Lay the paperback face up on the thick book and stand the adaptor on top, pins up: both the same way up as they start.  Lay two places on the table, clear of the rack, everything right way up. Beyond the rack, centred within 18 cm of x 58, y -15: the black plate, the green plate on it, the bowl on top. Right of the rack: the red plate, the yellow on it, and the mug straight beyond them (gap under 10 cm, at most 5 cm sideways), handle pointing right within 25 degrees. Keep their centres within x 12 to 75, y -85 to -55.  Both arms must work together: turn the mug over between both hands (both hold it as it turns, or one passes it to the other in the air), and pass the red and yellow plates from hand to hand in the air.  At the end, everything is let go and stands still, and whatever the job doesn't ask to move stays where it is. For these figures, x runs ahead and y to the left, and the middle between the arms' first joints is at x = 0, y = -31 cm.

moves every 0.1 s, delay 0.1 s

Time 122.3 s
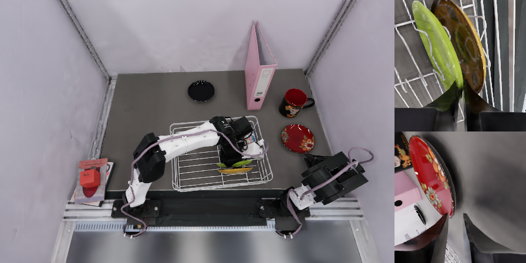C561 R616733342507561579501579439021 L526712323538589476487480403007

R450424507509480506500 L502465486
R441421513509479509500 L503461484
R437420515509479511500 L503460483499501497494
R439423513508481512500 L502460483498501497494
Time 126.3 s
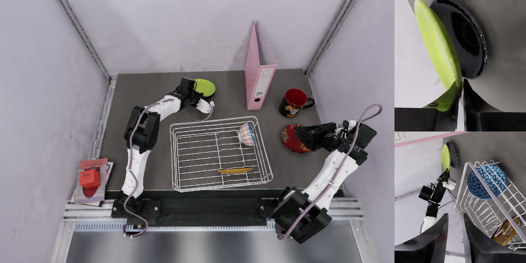C561 R585682349470548583515588454021 L488726427543570557463572441007

L503493510506500499495
L502494507504500499495
L501494505503500499495
L501495503
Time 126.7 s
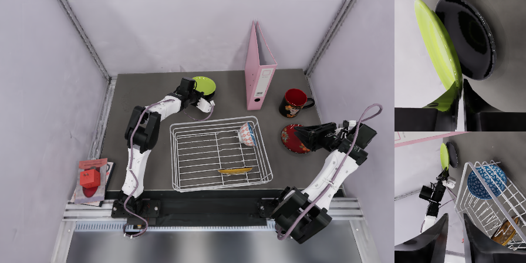C561 R585682349470548583515588454021 L489725429544567560463575444007

L500496502
L500497501
L499498500
L499498500
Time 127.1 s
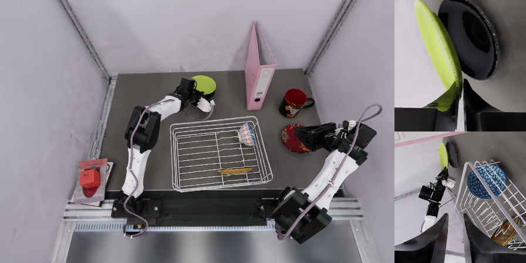C561 R585682349470548582515588454021 L489725429544566561464575445007

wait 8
L501506501501500499495
L501514502502500499495
L501521503503500498495
L500530502503500498495
L500534501
L500531500
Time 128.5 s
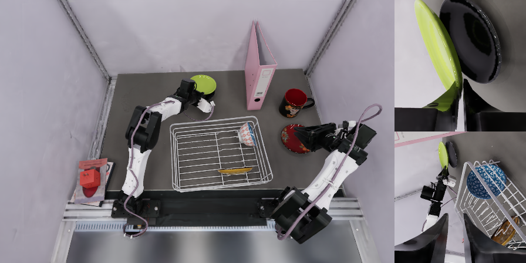C561 R585683349470548582515587454021 L490727430545563563465578448007

L500520500
L500511500
L500507500
L500508500
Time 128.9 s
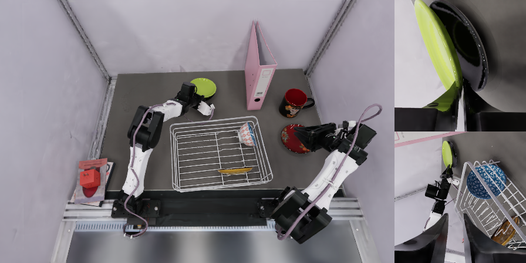C561 R585683349470548582515587454021 L490732430546563563465578448007

L499509499
L499510498
L499510498
L499510498
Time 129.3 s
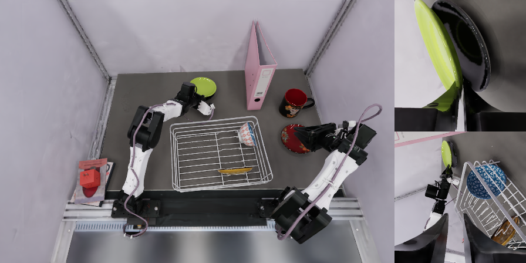C561 R585683349470548582515587454021 L490732431546562564465579449007

L500506499
L500502499
hold
hold
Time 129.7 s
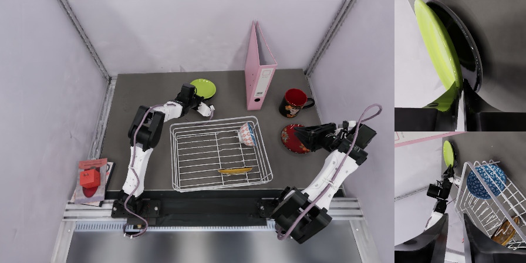C561 R585683349470548582515587454021 L489734430545563563465578448007

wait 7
L501498500500501500517
L501498500500501500517
L501499500496501503515
L500500501491500507500
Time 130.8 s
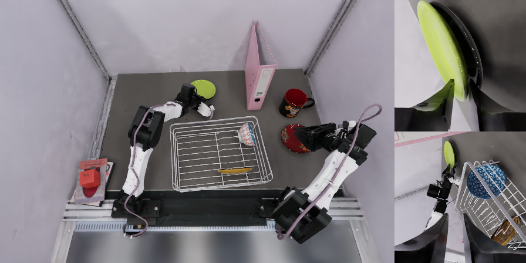C561 R585683349470548582515587454021 L490734430546562563465578448022

L498495498486500511500
L495490495482500513500
L486488483484499512500
L478491471485499511500
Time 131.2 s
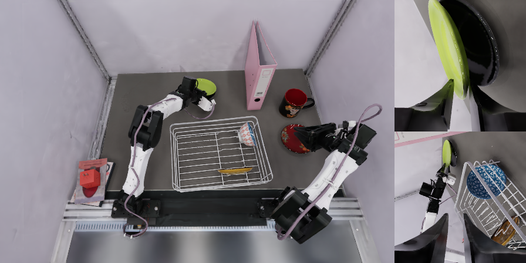C561 R585683349470548582515587454021 L491726432545567559462574444023

L477490454485498509500
L482470446486497507500
L498451437485496503500
L510446428482494501500
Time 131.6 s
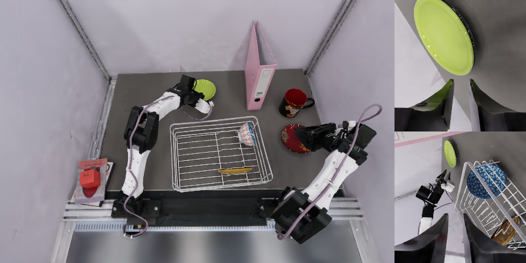C561 R585683349470548582515587454021 L486722422541576550458564436023

L520461413476493501500
L523475405471492502500
L519482403468490503500
L516481404468489503500
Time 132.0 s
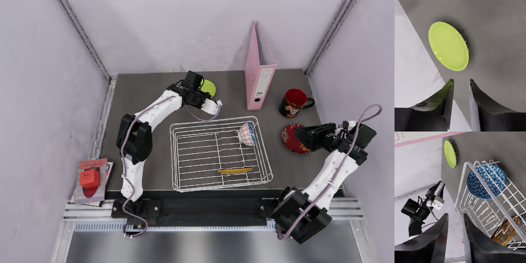C561 R585683349470548582515587454021 L496707402543581539462556427023

L514482403468488503500
L515485400468488502500
L517491397466489503500
L518496396465489503500
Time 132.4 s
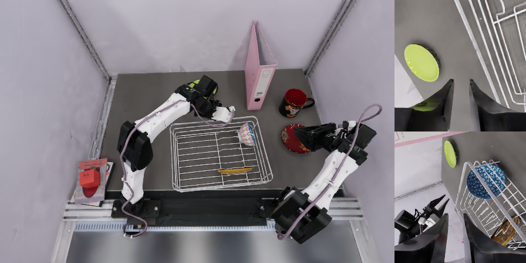C561 R585683349470548582515587454021 L505701377543588521467537413023

L519500397464490504500
L519503397464490505500
L518502400464490506500
L518502403465490506500
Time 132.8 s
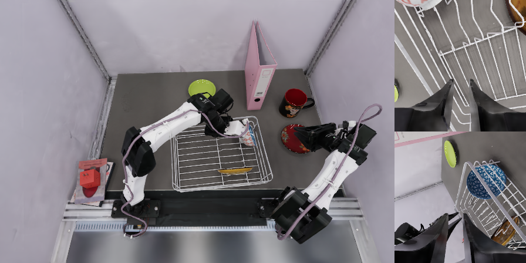C561 R585683349470548582515587454021 L515701350542591498472510404023

L514501415469491507500
L511502426472491507500
L504503444478493508500
L500504458482494508500
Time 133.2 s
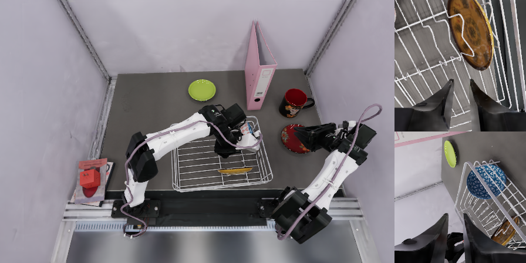C561 R585683349470548582515587454021 L523700329544587479477488403023

L495506472487496509500
L492507480490497509500
L491507484492499508500
L490508486493500508500
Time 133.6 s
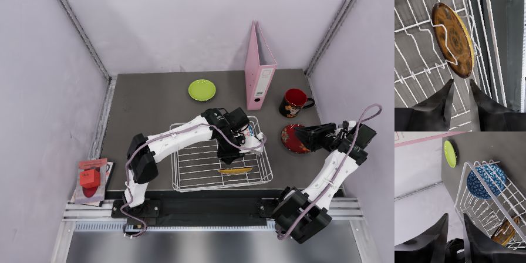C561 R585683349470548582515587454021 L525700323545586474481480404023

L490508486493500508500
L490508487494500508500
L490508488494500508500
L492507491496501507500
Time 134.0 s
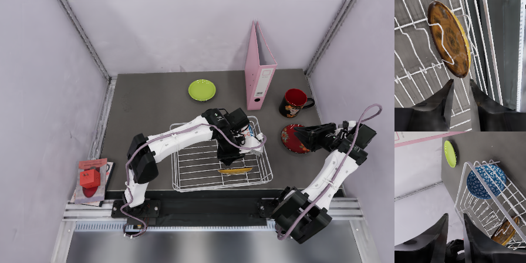C561 R585683349470548582515587454021 L524700322543586471482477404023

L494504494497501505500
L497500498
L500496500
L502495502
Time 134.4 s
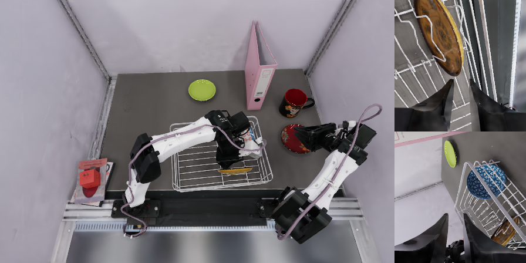C561 R585683349470548582515587454021 L522702319537587468484472405023

L502497502
L502498502
hold
hold
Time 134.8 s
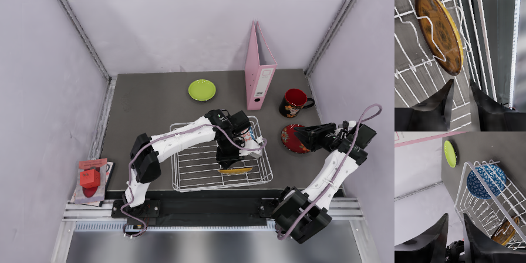C561 R585683349470548582515587454021 L522701320538587468483472405023

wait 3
L502506498
L505510496
L507516494
L508521491
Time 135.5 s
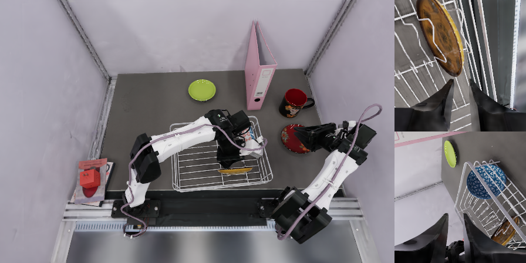C561 R585683349470549582515587454021 L523701320539587468483473405023

L507523492
L507522494
L506520496
L505521496
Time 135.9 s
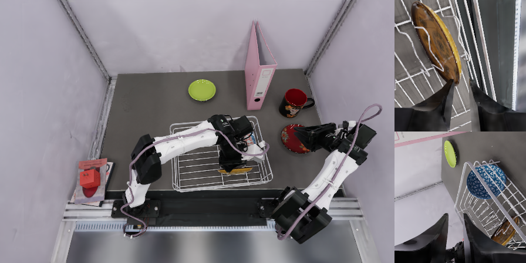C561 R585683349470549582515587454021 L525705317539586468481473406023

L504520495
L504519495
L503516497
L501513499
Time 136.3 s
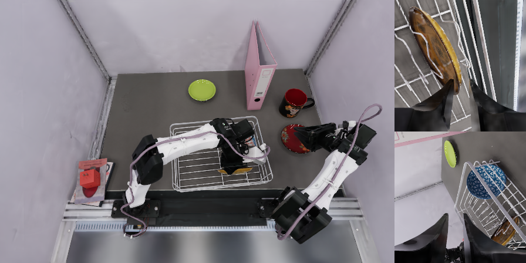C561 R585683349470549582515587454021 L527708316539586467481473406023

L499511500
L498510499
L498510499
L497510499
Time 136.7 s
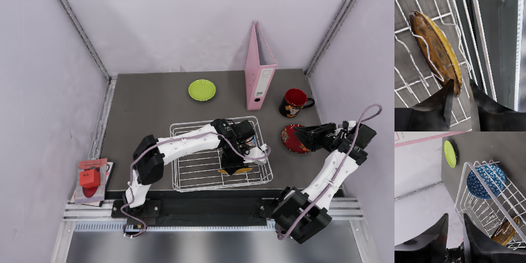C561 R585683349470549582515587454021 L527709316540586468481473406023

L498509499
L499506500
L500503501
L500501502
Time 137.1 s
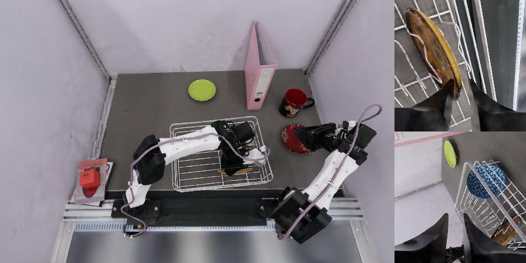C561 R585683349470549582515587454021 L527711315538586467482472406023

L499501502
L499501502
hold
hold
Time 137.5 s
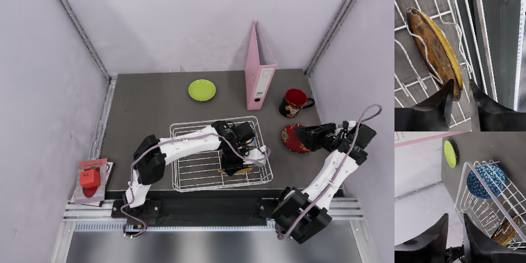C561 R585683349470549582515587454021 L527711316538587468483473405023

hold
hold
R491498501499498499515 L499500500500500500478
R483496502498495499515 L499500500500500500478
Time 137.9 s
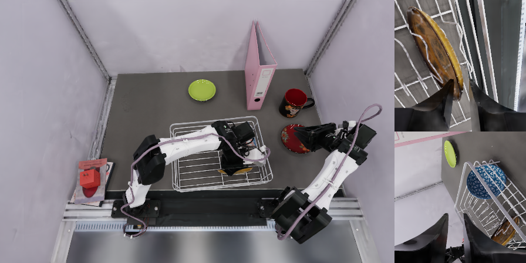C561 R585683349470549582515587454023 L527711316538587468483473405018

R463491505495489497511 L499499500500500500486
R447485506494485496500 L500499500500500500494
R444481506494485495500 L500495499500500500494
R451479506495488495500 L500492497500500500494
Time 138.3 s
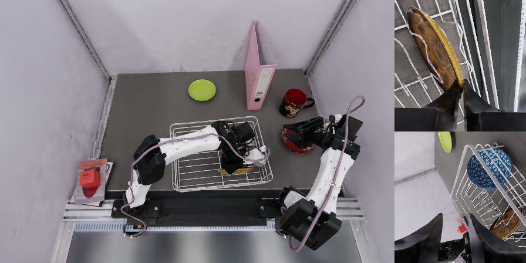C561 R572682351458553574523585452036 L527711316538587468483473405007

R469485505496495495500 L500485495
R480489505496498496500 L500479494
R493494505497502497500 L500472492
R500495504498503498500 L500467490
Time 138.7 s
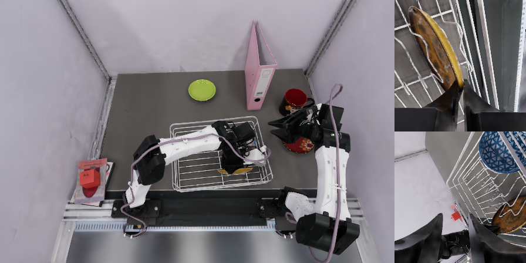C561 R560678351452557566532582452036 L527711316537587469483474405007

R503495503500503498500 L501465489
R502494502 L501464489
R502493502 L501462489499500497494
R501493502 L501462489499500497494
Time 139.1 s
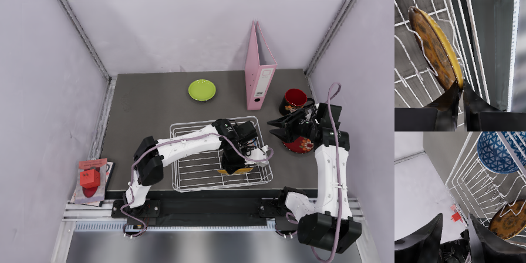C561 R560679352453559566531581450036 L527705314536588469484473405007

R501493501 L501461489499500497494
R500496501 L501461489499500497494
L500456488499501495494
L499453487499502493494
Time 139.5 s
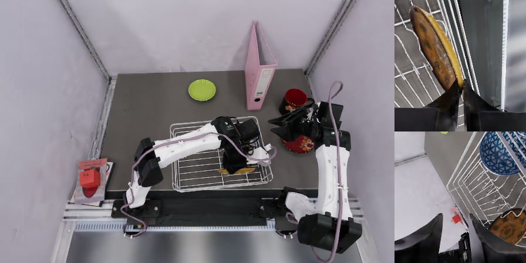C561 R561677352455558567532581451036 L527698311536588469484473405007

L496442487503506484495
L492432488506509476495
L493443515520516473495
L496456542534521472495
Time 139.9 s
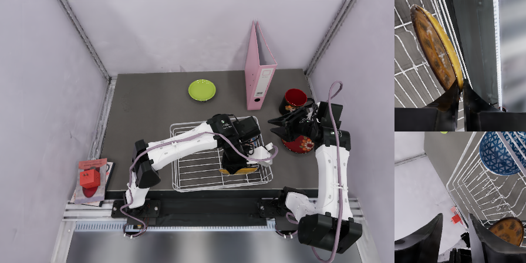C561 R561677352455559567532581451036 L526689309541586470479477405007

L504479570544526477495
L510499591550527484495
L515503603554527487495
L518499605557528487495
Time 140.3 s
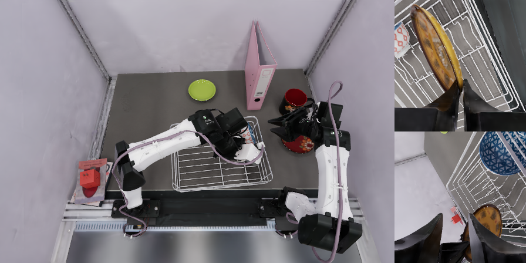C561 R561677352455559567532581451036 L523685324550586487457512411007

L522492602559526484495
L524483599561524480495
L523469585557520475495
L521452572554517471495
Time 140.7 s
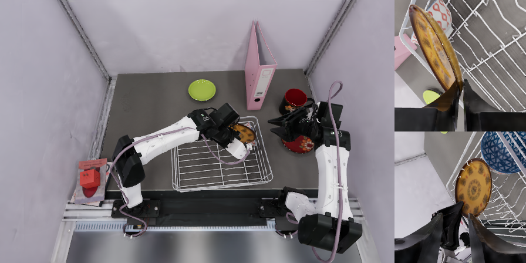C561 R561677352455559567532581451036 L523698349554584511439547436007

L520443554544513472495
L519439540537510474495
L519437527528507478495
L516440518521505481495
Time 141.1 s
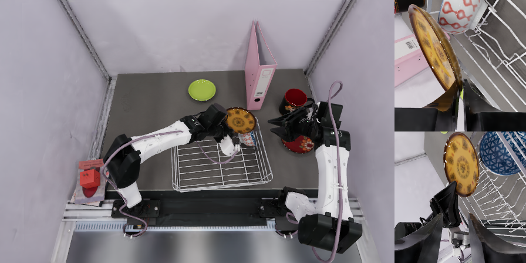C561 R561677352455559567532581451036 L524699362566570527441570461007

L513444513515503484495
L510450510512502486495
L508454508511502488495
L507455508510502488495
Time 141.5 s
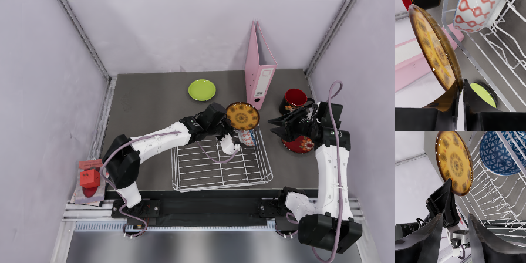C561 R561677352455559567532581451036 L526696364570565530443576468007

L506457507509502489495
L506466506507501490495
L505479505504501494495
L505491504502500497495
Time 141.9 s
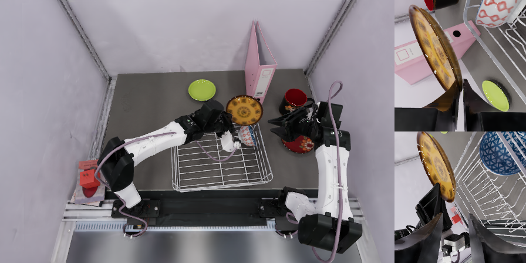C561 R561677352455559567532581451036 L527687365576556533450583475007

L503498502
L502500502
L502502501
L501504501
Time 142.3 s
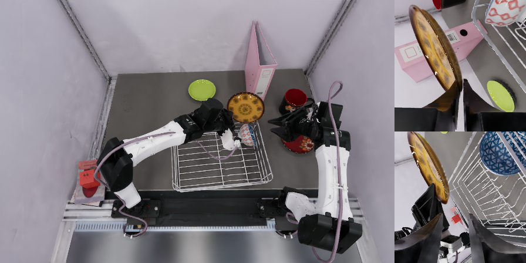C561 R561677352455559567532581451036 L528684366577554534452584476007

L501506501
L501506500
L500506500
L500506500
L500506501
L500505500
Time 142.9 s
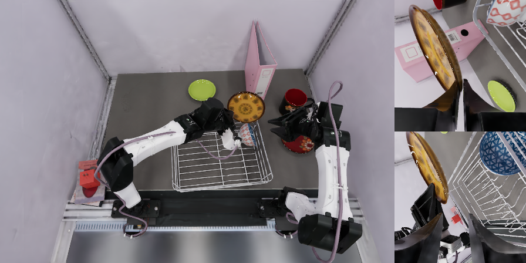C561 R561677352455559567532581451036 L528684366577554534452584476007

L499503500
hold
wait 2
R495501503
R489503507501500498500
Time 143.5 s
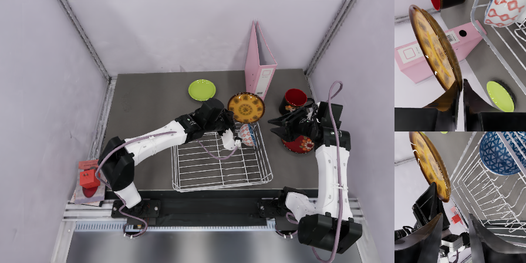C561 R560677352455559567532581451036 L529685366577554534451584476007

R482506513502500497500
R479509520503502495500
R484513525502505495500
R489514528502507496500
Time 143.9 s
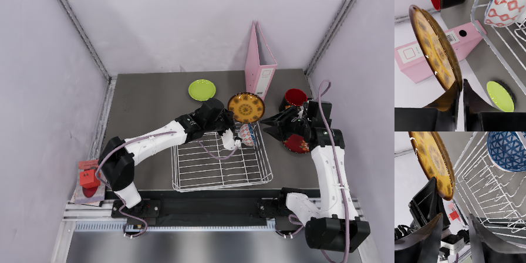C561 R552678353452559565536581454036 L529685366577554534451584476007

R495516530502508497500
R497518529501507497500
R499516525501506498500
R500513523502505498500
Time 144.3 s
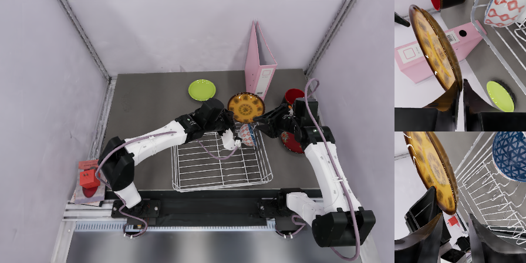C561 R548682359454559566537580453036 L528685366577555534451584476007

R502510517502505498500
R502507513502504498500
R503505509501503499500
R504505508501503499500
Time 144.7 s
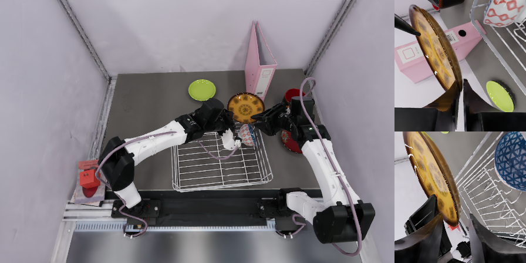C561 R548683362455559567536581454036 L528685366576555534451584476007

R504506507500503499500
R504507507500503499500
R504506506
R503504504
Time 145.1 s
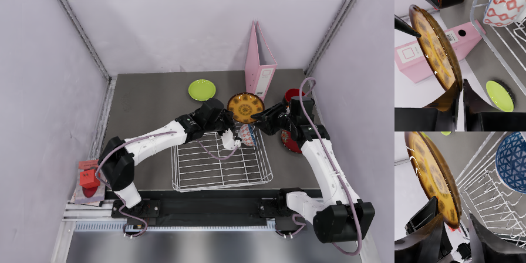C561 R548684363456559568536581454036 L528686366576555534451584476007

R503501502
hold
hold
hold
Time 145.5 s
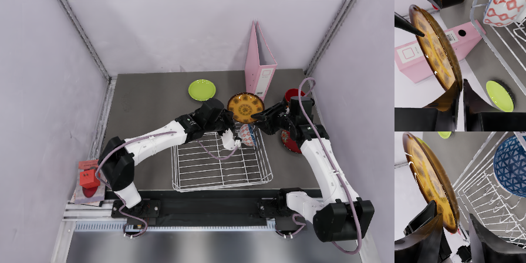C561 R548685363457559569536581453036 L528686366576555534451584476007

hold
R500500499500500500464
R500500499500500500464
R500500499500500500476
R499499499500499499494
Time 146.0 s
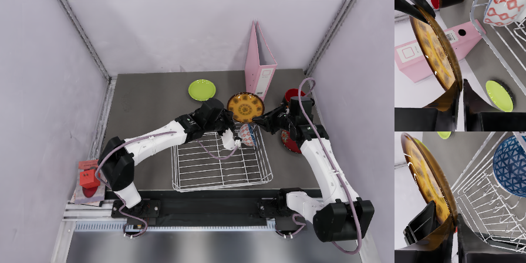C561 R548685363458559569536581453007 L528685366576555534451584475007

R500499499500499499494
R500499499500499499494
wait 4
L500500500500500500518
L500500500500500500518
L493495496500500500516
R499497501 L487493493
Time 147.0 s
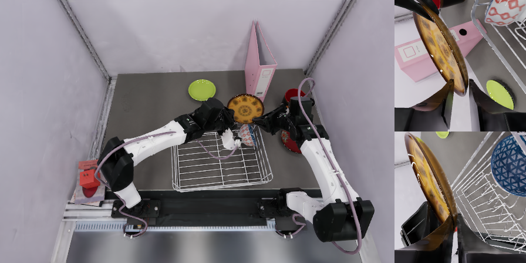C561 R548685363458560568537580452007 L528685366577554534452584475023

R499498502 L472485488
R500499502 L460479483498498500500
R508503501500503501495 L441483487492487494500
R514505501500505502495 L427497491483477490500
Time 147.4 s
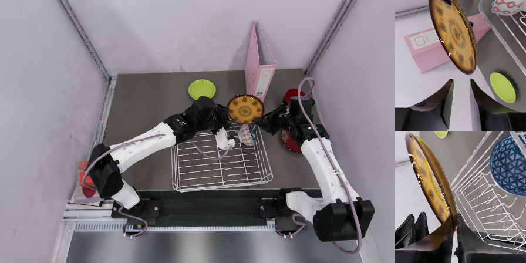C561 R549686363458561567538579452007 L520674363578549538456587478024

R533515499500510502495 L415519496474466487500
R549525495498514502495 L412528503468459483500
R562533490498517502495 L410530505466454480500
R566533489499518502495 L409529505466452477500
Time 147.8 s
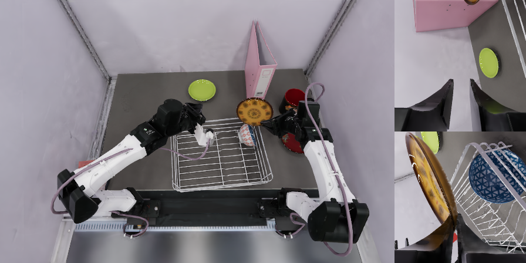C561 R561692362468564570531576443006 L495666362574539555484589458024

R565534488500517503495 L410529504467451476500
R563534489501516502495 L412531503468452475500
R563533491502516502495 L424534501470457478500
R564533493502515501495 L434536500472462481500
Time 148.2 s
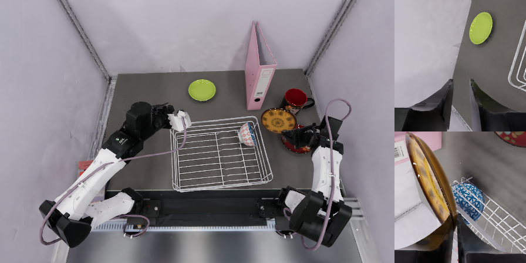C561 R585705357486569571514572432006 L467662364554533577531577445024

R563535494503515501495 L456538499475473486500
R561535494503514500495 L470537499478480490500
R544536498505509500495 L485533500483488494500
R529535502506504499495 L494528500486493497500
